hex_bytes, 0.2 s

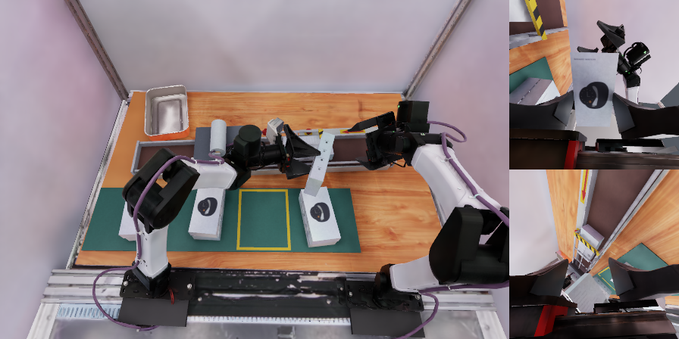R 289 694 491, -17 76 63, 30 65 -70, 85. L 147 666 418, 98 7 18, 6 -100 7, 79. Camera 855, -2 86 51, 100 2 0

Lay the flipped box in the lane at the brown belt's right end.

7897EF6D496A75B7080058018008018048077FC386
